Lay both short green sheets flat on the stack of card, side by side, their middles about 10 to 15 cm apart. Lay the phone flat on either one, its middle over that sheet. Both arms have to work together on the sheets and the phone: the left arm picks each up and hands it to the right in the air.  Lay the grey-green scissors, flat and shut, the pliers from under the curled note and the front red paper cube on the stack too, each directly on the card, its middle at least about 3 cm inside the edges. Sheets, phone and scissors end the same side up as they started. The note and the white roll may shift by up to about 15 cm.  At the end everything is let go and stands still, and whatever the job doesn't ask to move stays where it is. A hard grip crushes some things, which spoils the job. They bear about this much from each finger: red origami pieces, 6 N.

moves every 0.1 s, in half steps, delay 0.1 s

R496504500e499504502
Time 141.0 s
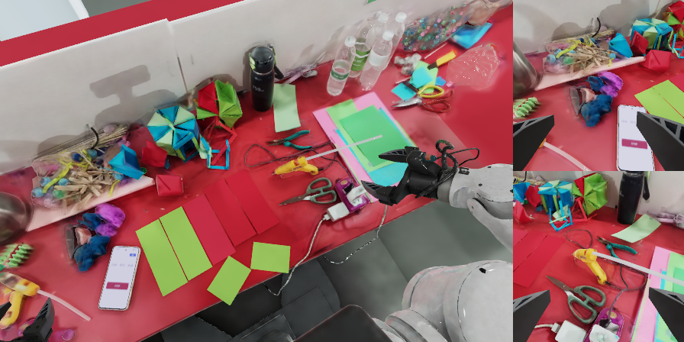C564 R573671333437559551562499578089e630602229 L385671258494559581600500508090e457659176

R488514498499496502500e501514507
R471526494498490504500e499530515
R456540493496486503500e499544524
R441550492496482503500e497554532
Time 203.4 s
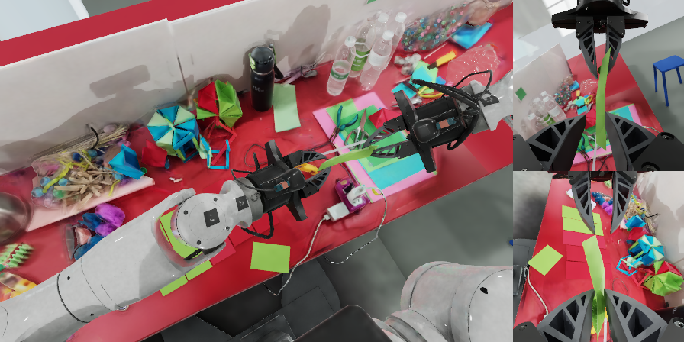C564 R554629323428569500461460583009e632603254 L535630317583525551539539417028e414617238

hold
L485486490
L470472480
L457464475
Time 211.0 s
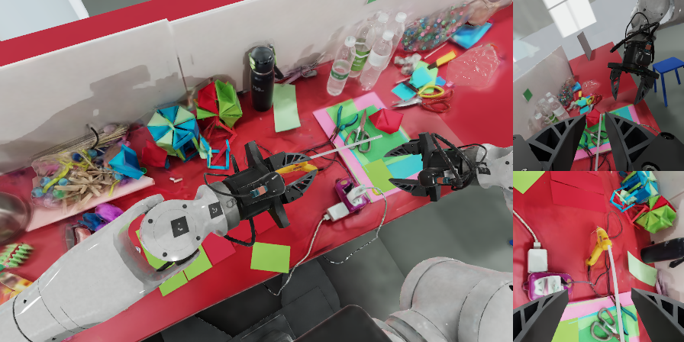C564 R578659330440573533472442577057e626618230 L526622312583525551539539417028e408613230

R434414484480482508500
R434414484480484508500e526442567
R436414485480484508500e521436569
R439420484478484507500
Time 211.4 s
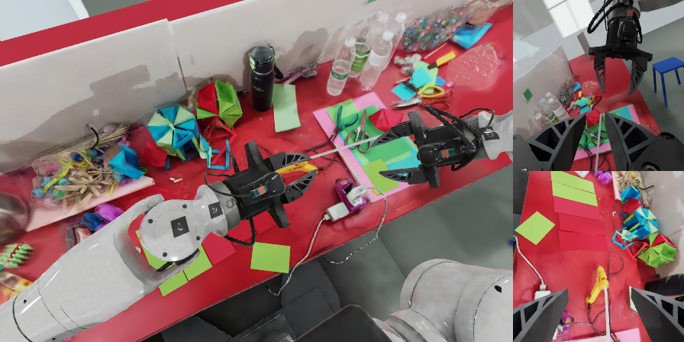C564 R564641326432572513466453581057e631610243 L526622312583525551539539417028e408613230

R451434490484486505500
R463450494488490505500
R481474497494496503500e503476520
R496490500e503482504
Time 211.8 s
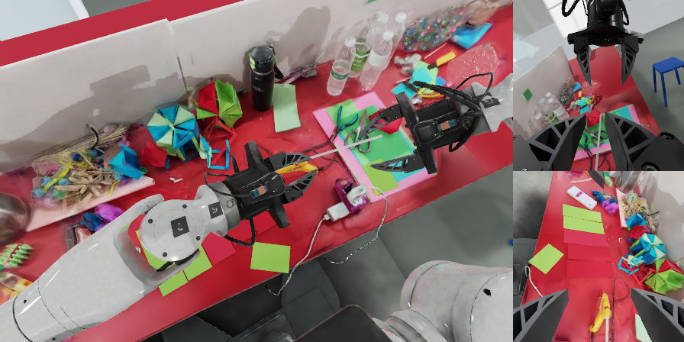C564 R554629323428569499461460583057e632604254 L526622312583525551539539417028e408613230

hold
hold
hold
L500522500497502505500e501502503
L501586498489506517500e509512509
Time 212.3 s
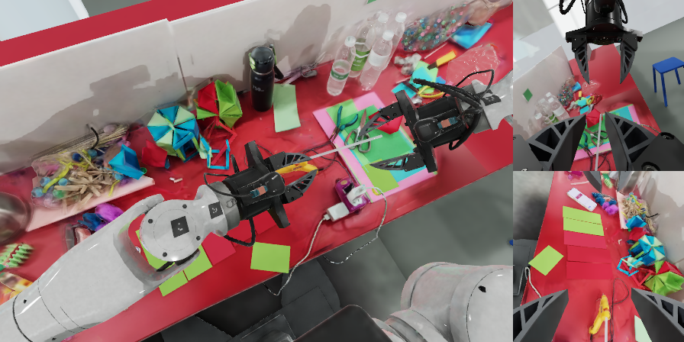C564 R554629323428569499461461583057e632602254 L526623312582526551539539417028e409613230

L499666488479514532500e518522518
L491738469468520544500e526534525
L472780441461524554500e531540527
L453792408455526560500e535542527
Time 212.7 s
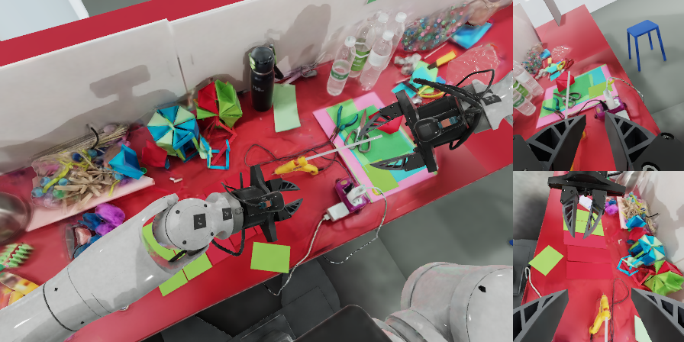C564 R554629323428569499461461583057e632602254 L523660308576554535519533408028e412617233

L434772387454528562500e538540526
L426728383460526556500e535538523
L430666401468522544500e528530515
L454598433479514527500e520518510
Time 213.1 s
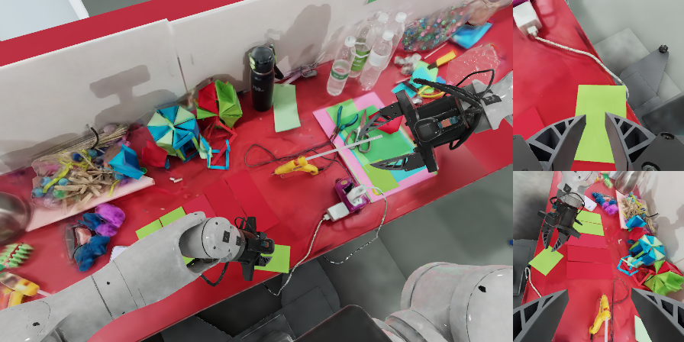C564 R554629323428569499461461583057e632602254 L508711287549587502493507400028e418624238

L486538475493504510500e509508505
L501508494
L504500497
L504500497
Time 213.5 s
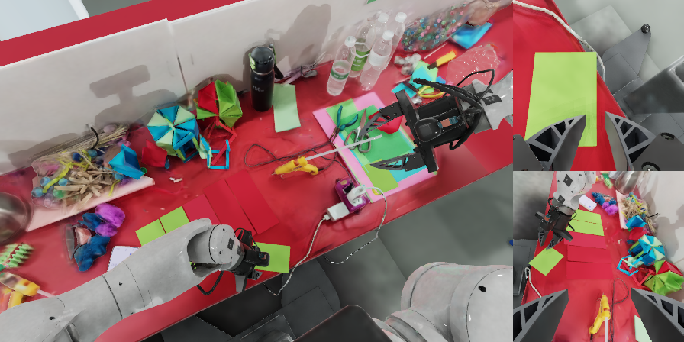C564 R554629323428569499461461583057e632602254 L504719281542591495489500401028e420626239

L503500499
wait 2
L503504499
L501508498
L501510498
L500510500500502500500
L500510500
L500510500
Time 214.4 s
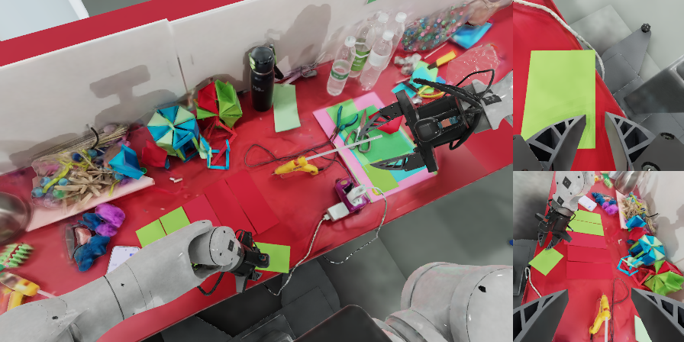C564 R554629323428569499461461583057e632602254 L504721281542591495488500401028e420627239

L501510498
L503510499
L500508500
L502508501
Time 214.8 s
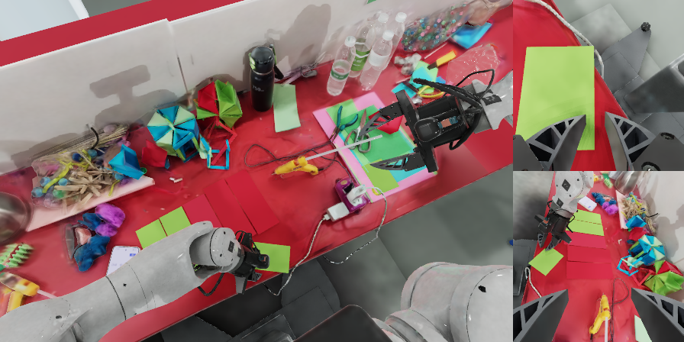C564 R554629323428569499461461583057e632602254 L504723281542591495488500401028e421628239

L502508501
L503508499
L500500500
hold
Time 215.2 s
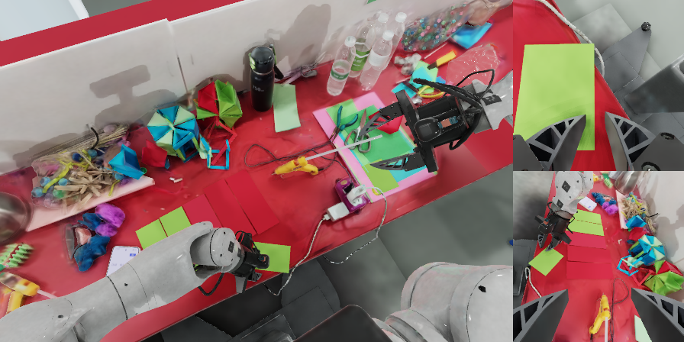C564 R554629323428569499461461583057e632602254 L504724281542591495488500401028e421628239

hold
L498498499
L498496499
L497496501
L497498501
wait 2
L497498501500500500471
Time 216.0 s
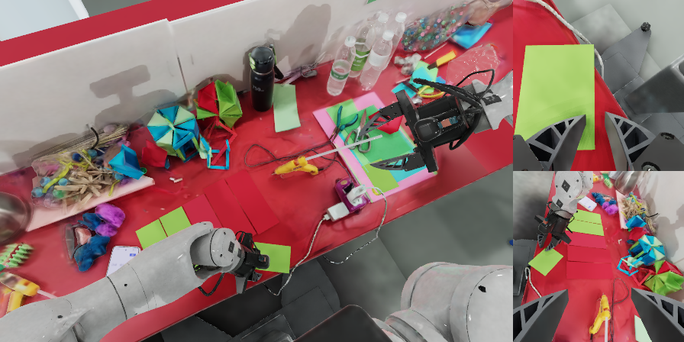C564 R554629323428569499461461583057e632602254 L504723281542591495488500401028e421628239

L497498501500500500471
L498500499500500500484
L500500500500500500492
L500500500500500500492
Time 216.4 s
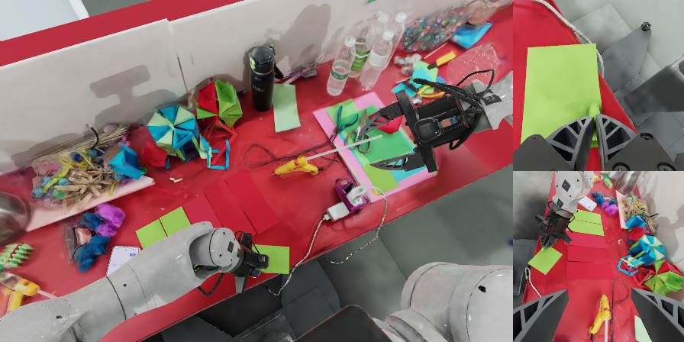C564 R554629323428569499461461583057e632602254 L503723281542591495488500401009e421627239

L500500500500500500492
L494480511
L489462521
L480430539
L474410545
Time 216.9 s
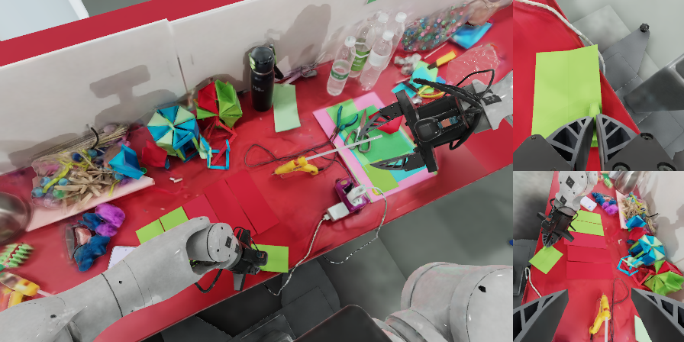C564 R554629323428569499461461583057e632602254 L502718282542591494488499401009e420625239

L479398550505498498492
L486398545506496497492
L507406542512492486492
L524414541517490475492
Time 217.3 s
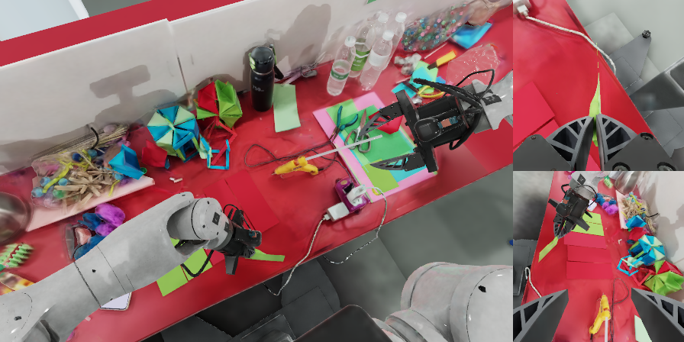C564 R554629323428569499461461583057e632602254 L500699290545589497490502401009e415617239

L530420538519488472492
L533422537519486472492
L535422536520486470492
L536422534520486470492
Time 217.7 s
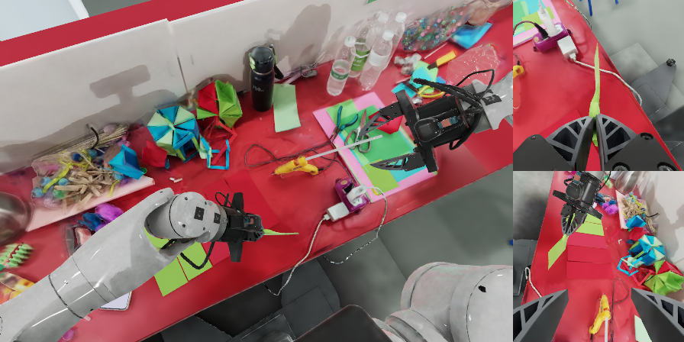C564 R554629323428569499461461583057e632602254 L506682299561578513500517401009e412616234

L534424534517486471492
L536422534517488471492
L535422536520486470492
L536422534520486470492
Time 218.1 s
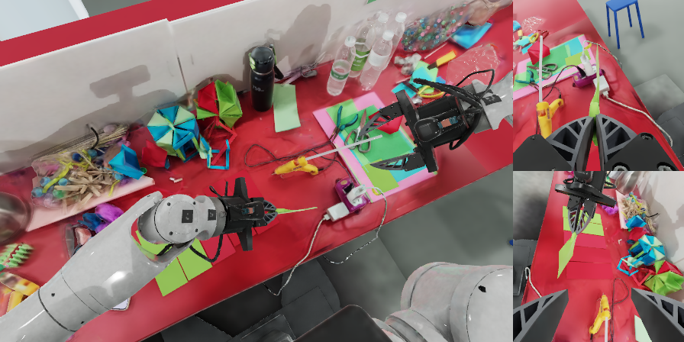C564 R554629323428569499461461583057e632602254 L513666306574561529514529405008e411620229

L535424532517488471492
L536422534517488471492
L539420534519488472492
L541422530519488472492
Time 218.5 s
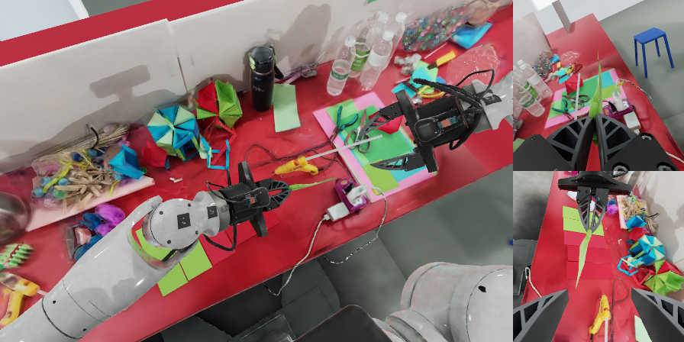C564 R554629323428569499461461583057e632602254 L520649314581540544530537412008e412624227

L542432519511492479492
L543444509506496488492
L543446504505500494492
L545450501
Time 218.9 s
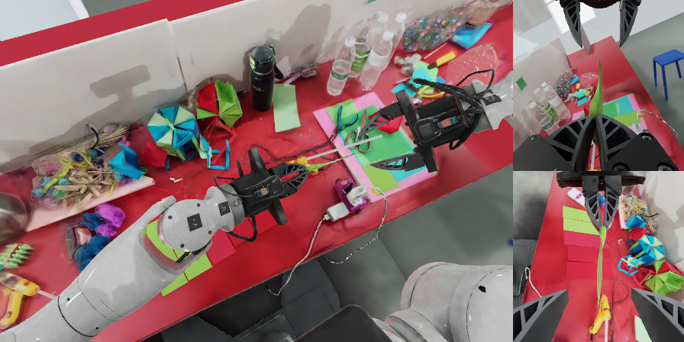C564 R554629323428569499461461583057e632602254 L528637317582526551539539417008e415627230

L535456502
L529464501
L514480503
L506488501
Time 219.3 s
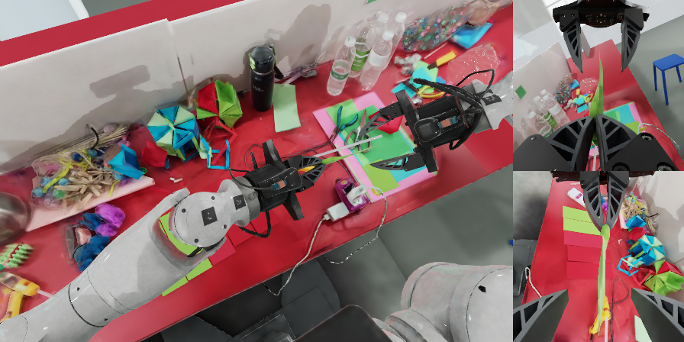C564 R554629323428569499461461583057e632602254 L534630318583525550539539417008e418627235

L502496501
hold
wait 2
R500500500500500500460
R500500500500500500460
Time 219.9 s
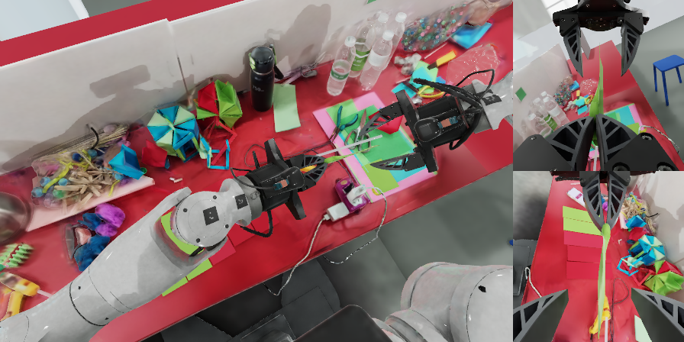C564 R554629323428569499461461583051e632602254 L534630318583525550539540417008e418627235

R500500500500500500460
R500500500500500500475
R500500500500500500489
R500500500500500500491
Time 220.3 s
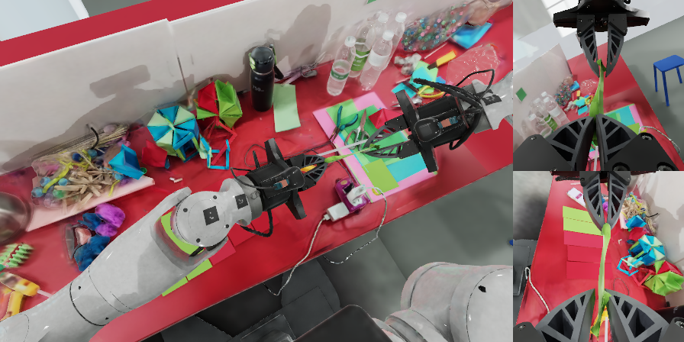C564 R554629323428569499461461583010e632602254 L534630318583525551539540417008e418627235

R500500500500500500491
R500500500500500500491
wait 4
L500500500500500500522
L500500500500500500522
L498500499500500500516
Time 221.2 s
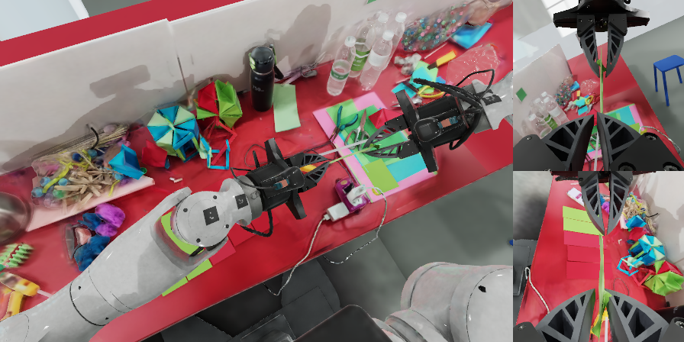C564 R554629323428569499461461583010e632602254 L534629318583525551539540417020e418627235

hold
hold
hold
hold
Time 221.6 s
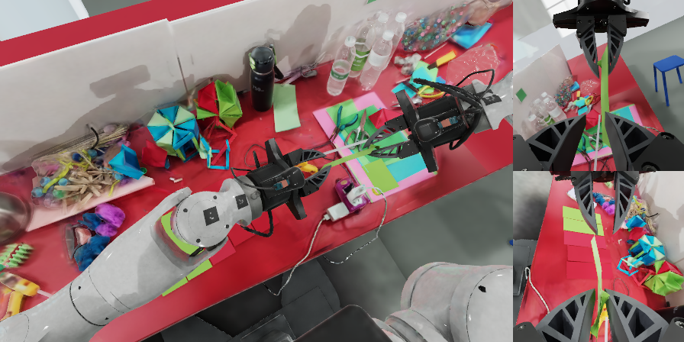C564 R554629323428569499461461583010e632602254 L535629317583525550539540417028e418627235

L484488492
L469474482
L457462475499498502540
L451458472499498502540
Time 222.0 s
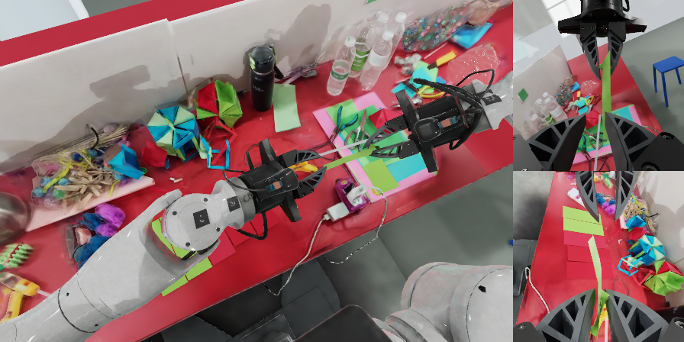C564 R554629323428569499461461583010e632602254 L531626315583525551539539417035e416626232

L470474484500500500540
L488494498502500501528
L500500500500500500516
L500502500500500500506
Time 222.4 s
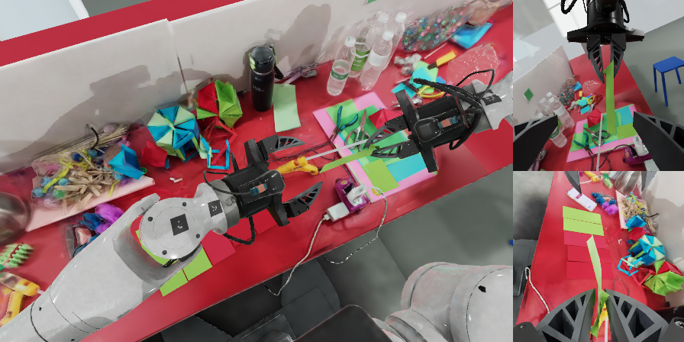C564 R554629323428569499461461583009e632602254 L526622312582525551539540417085e412623228

hold
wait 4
R503502508502502501491e500500500
R509508527506508501491e500502500
R520520553508516502491e500506500
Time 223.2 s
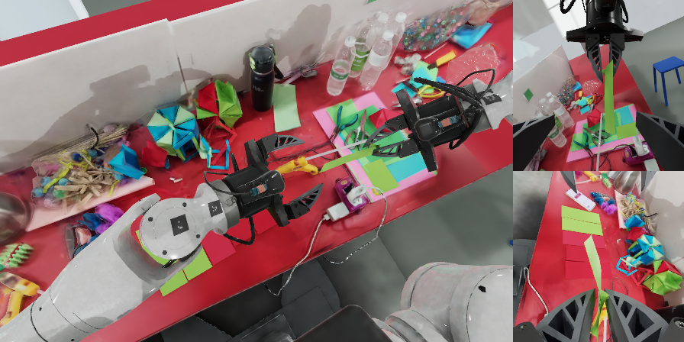C564 R555629325428569501462460583009e632602254 L526622312582525551539540417088e412623228

R533528576512522502491e499510502
R550538596515528501491e499512502
R566546608517534502491e497514501
R582558615521536499491e498516499
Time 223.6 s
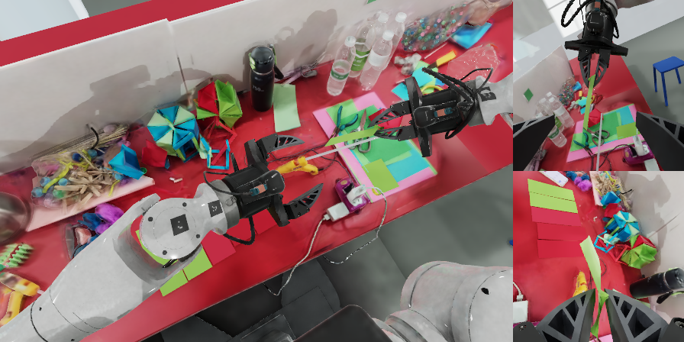C564 R563635342429567521477450584009e632604254 L526622312582525551539540417088e412623228

R599570614522538496491e498518499
R612580605522538493491e496520498
R624588591523534490491e496520500
R630596576523530487491e496522500
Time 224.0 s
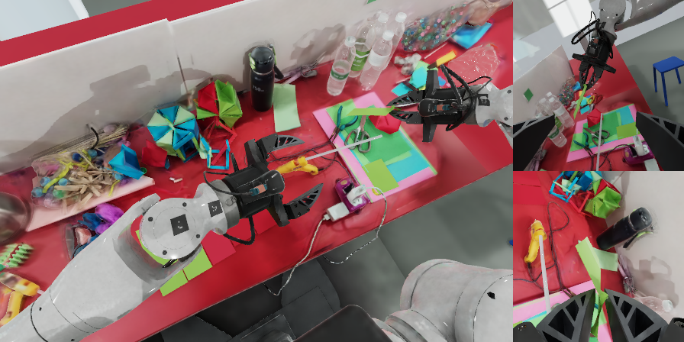C564 R584649365441564550496436577009e632608254 L526622312582525551539540417088e412623228

R631602556520526483491e495522502
R626604538519522481491e495522502
R618606516517516480491e496522500
R605604498513510480491e493522501
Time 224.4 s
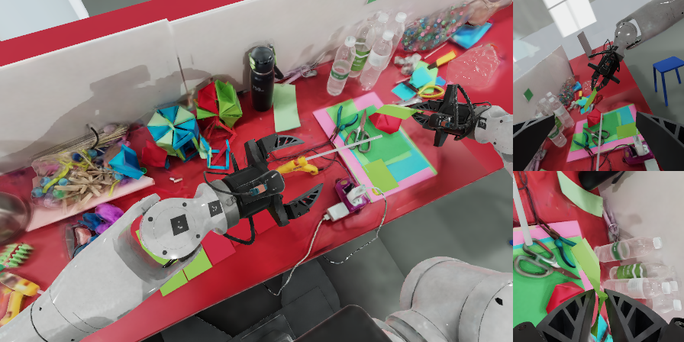C564 R610668377460560569499424565009e631612254 L526622312582525551539540417089e412623228

R590602483510504480491e495522502
R575594473509500482491e495520502
R562590462506496483492e495518502
R549582458503494486492e495516502
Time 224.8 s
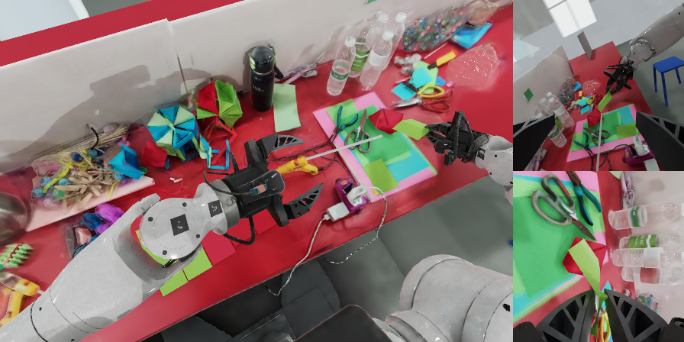C564 R627687374469558575489419558009e629616254 L526622312582525551539540417089e412623228

R535572458501492489492e495516502
R526560459500492491492e495514502
R518548464499492493492e496510500
R510534472498494495492e497508501
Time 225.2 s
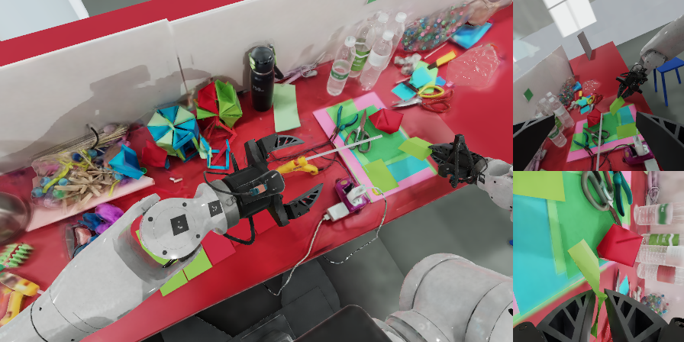C564 R634700366470559575479419555009e628618255 L526622312582525551539540417089e412623228

R506520483e498504499
R501508494e500502500
hold
hold
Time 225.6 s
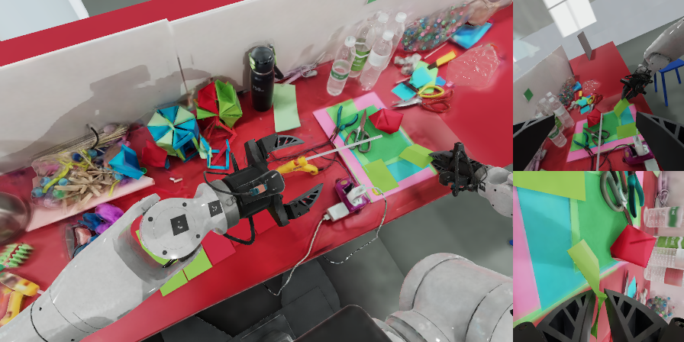C564 R635704363469560574477420556009e628620255 L526622312582525551539540417089e412623228

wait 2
R504516497e495512504
R509550491e482538513
R506578488e472556524
R498570490e473548522
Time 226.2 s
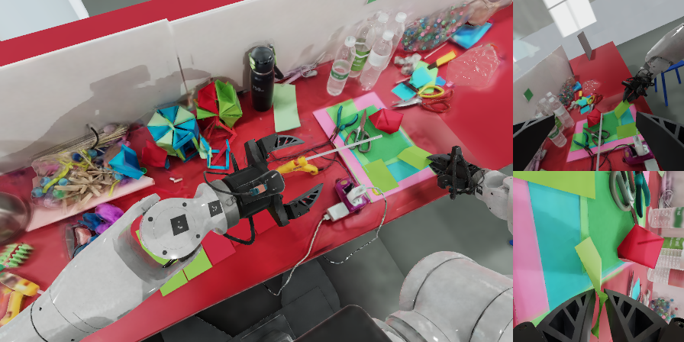C564 R636710362469560574476420555009e626623256 L526622312582525551539540417089e412623228

R496534495e487524511
R498508499
hold
hold
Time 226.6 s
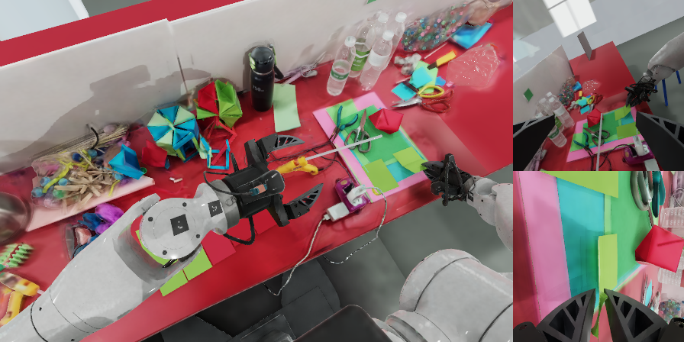C564 R636716361469560574477420556009e624628258 L526622312582525551539540417089e412623228

hold
R500500500500498500517
R500500500500498500517
R502500501500500500513
hold
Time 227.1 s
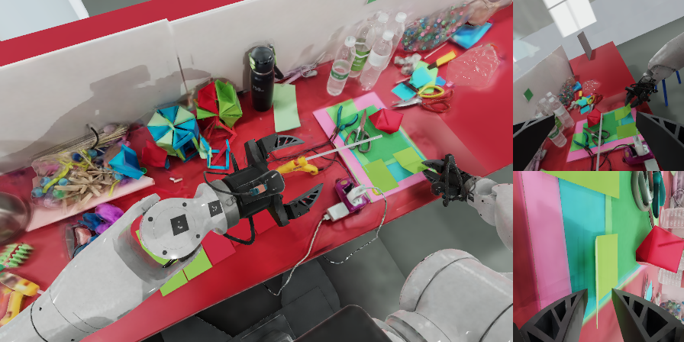C564 R636717361469560573476420555023e623629259 L526622312582525551539540417089e412623228

hold
hold
hold
R505490491
R507482481
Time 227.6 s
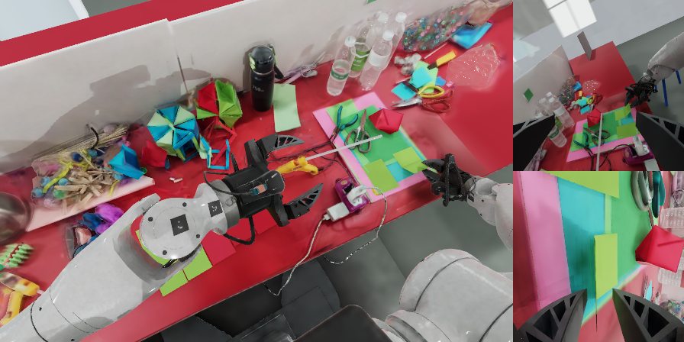C564 R636716361469560574477420555024e624628258 L526622312582525551539540417089e412623228

R514470469
R518462462
R512442463
R507422470497500501500
